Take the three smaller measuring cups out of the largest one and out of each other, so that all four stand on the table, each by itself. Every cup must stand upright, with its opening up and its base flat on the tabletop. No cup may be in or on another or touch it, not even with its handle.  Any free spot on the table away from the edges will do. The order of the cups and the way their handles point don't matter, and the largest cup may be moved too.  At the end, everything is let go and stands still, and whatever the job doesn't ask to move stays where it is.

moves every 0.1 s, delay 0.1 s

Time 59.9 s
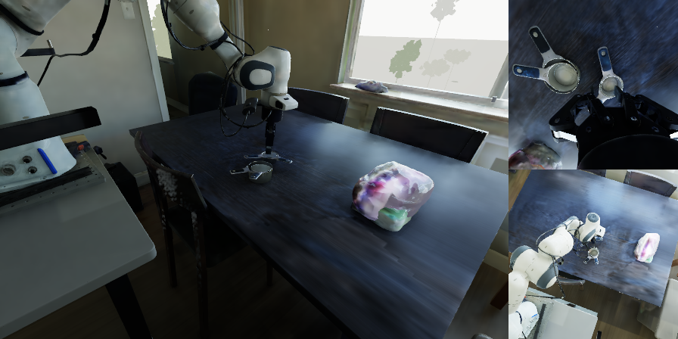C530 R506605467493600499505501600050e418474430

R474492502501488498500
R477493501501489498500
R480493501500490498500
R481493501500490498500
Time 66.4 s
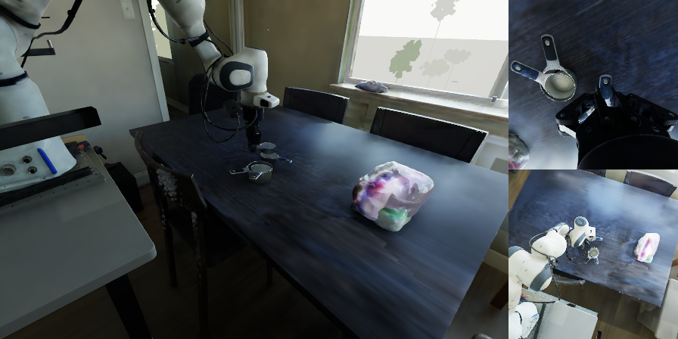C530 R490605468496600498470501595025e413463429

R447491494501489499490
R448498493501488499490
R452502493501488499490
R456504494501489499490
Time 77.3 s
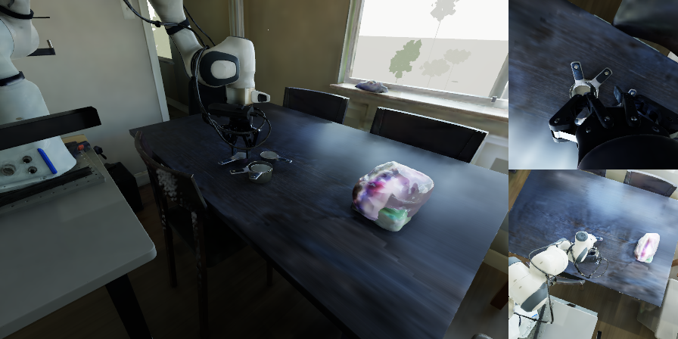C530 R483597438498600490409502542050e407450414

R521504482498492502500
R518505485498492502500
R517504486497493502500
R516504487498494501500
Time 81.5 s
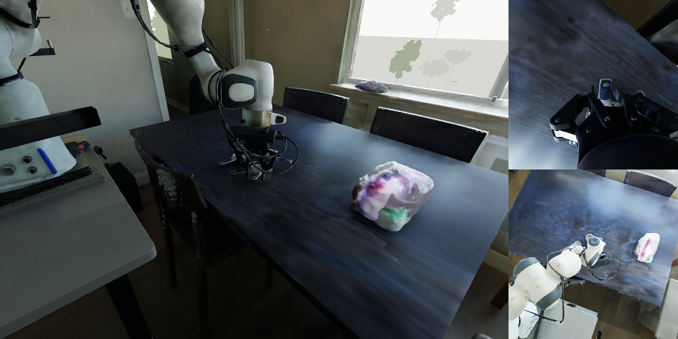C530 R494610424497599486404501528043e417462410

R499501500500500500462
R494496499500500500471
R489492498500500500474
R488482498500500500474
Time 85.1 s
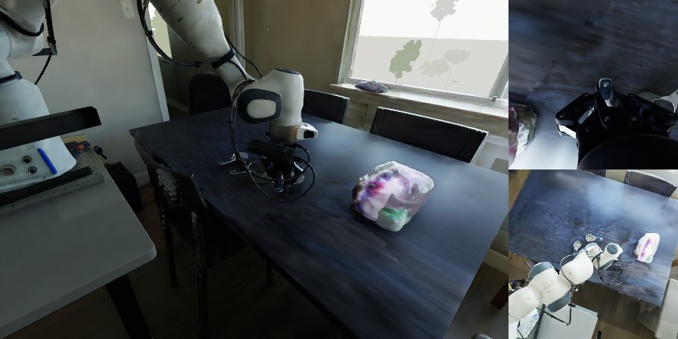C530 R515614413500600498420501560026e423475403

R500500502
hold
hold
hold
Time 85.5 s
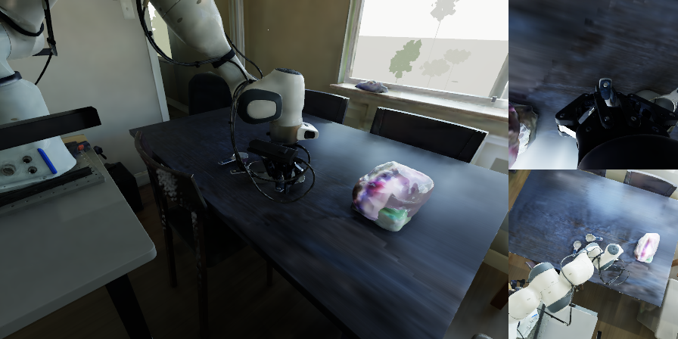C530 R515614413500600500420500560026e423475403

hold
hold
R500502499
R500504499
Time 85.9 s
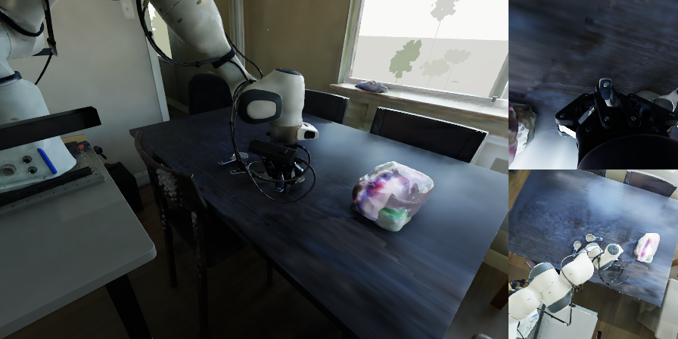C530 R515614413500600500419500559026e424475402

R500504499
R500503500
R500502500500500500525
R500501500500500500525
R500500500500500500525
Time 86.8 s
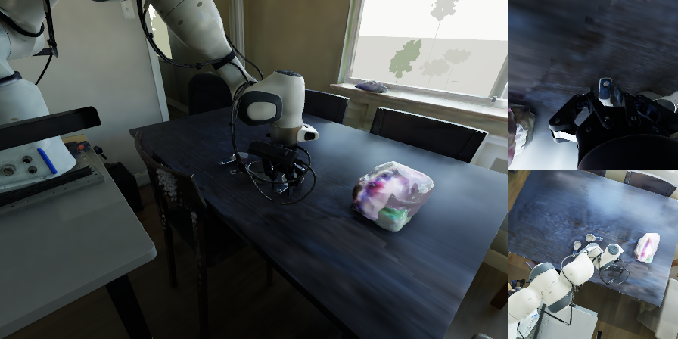C530 R515615413500600500419500559051e424475402

R489473499
R490461499
R490454499
R487445498499500502538
R484439498499500503538
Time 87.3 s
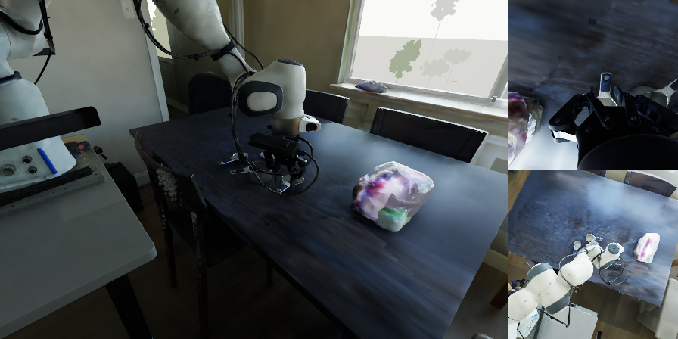C530 R517607414502600501420501559052e422471402

R482440498499500503535
R481443498499500503526
R480460497499500503517
R479476497499500503509
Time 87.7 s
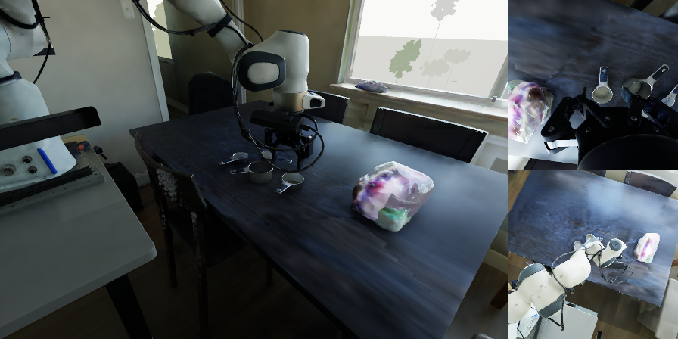C530 R518591414503600501420502559083e417462402

R480489497499500503500
R481496497499500503500
R484497497499500503500
R486496497
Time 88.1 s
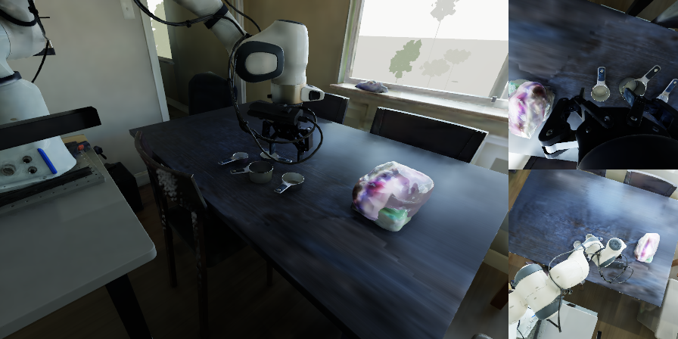C530 R516588414502600501419501559088e415459402

R488494498
R491494498
R495495499
R498497499
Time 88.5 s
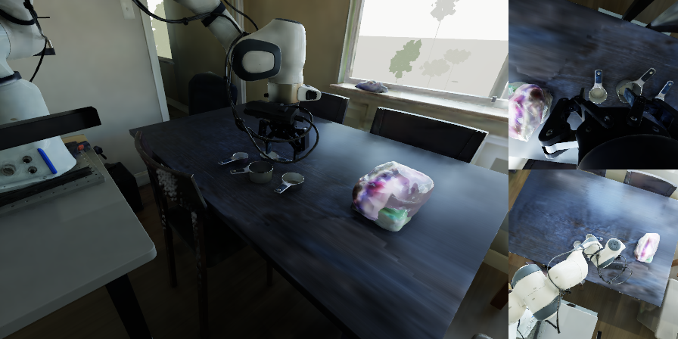C530 R513587413500600500419500559088e414457402

hold
R501502500
R502503500
R502503500
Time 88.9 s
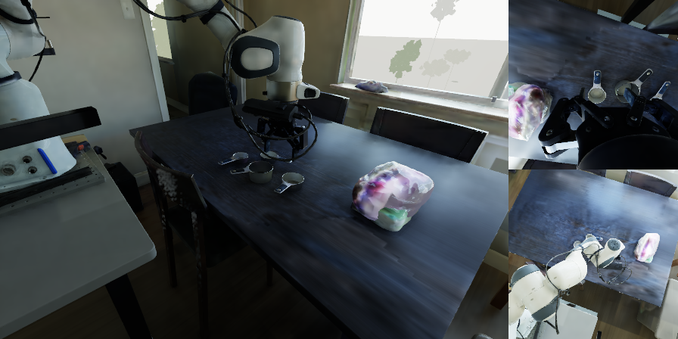C530 R513586413500600500419500559088e413456402

R503502500
R503502500
R503502500
R503502500
R503502500
R503502500
R503502500
R503502500
R503501500
R503501500
R503500500
R502500500
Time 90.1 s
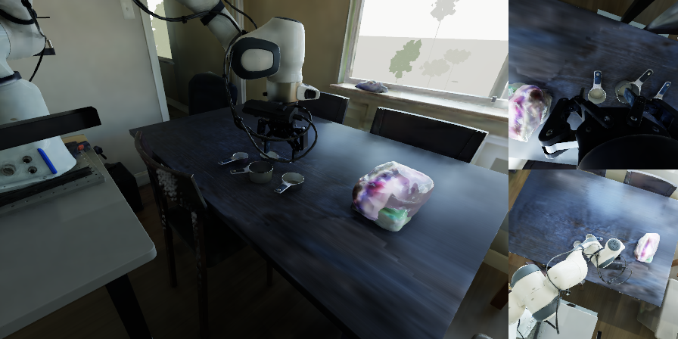C530 R513587413500600500419500559088e414457402

hold
hold
hold
hold
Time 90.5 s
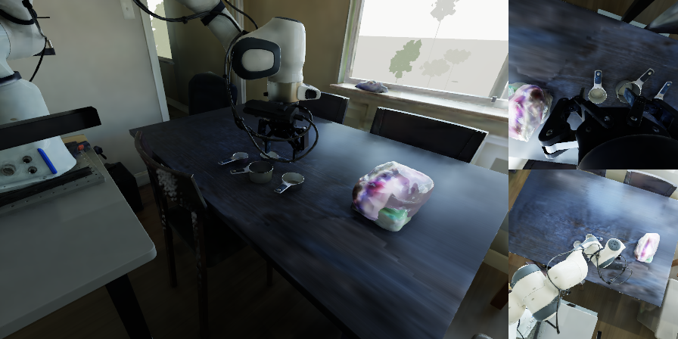C530 R513587413500600500419500559088e414457402

hold
hold
hold
hold
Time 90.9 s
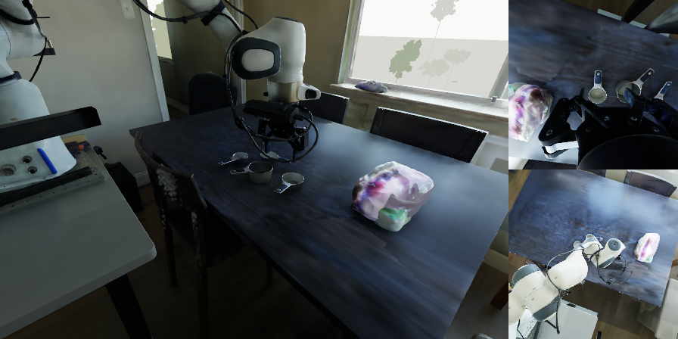C530 R513587413500600500419500559088e414457402

hold
hold
hold
hold
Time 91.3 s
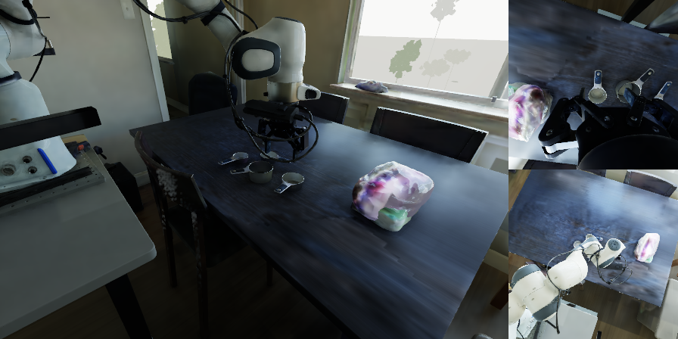C530 R513587413500600500419500559088e414457402

hold
hold
hold
hold
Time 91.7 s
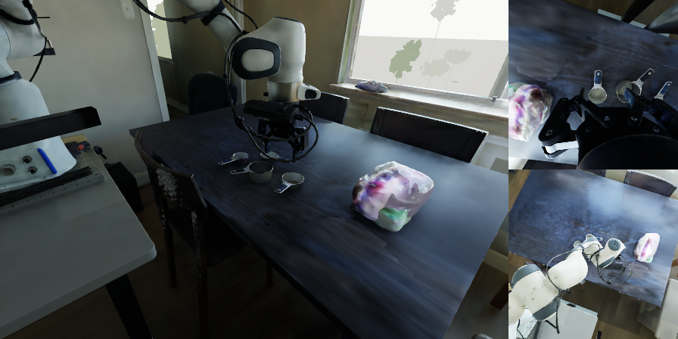C530 R513587413500600500419500559088e414457402

done
